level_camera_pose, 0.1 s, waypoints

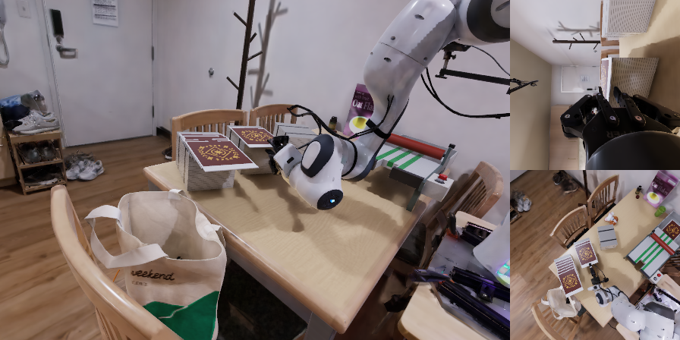R 100 309 866, -38 0 92, 0 100 0, 31. Camera 439, 7 42 90, 99 -15 0
R525577467462500592500600500031

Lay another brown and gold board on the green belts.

R525578467462500593501600500000
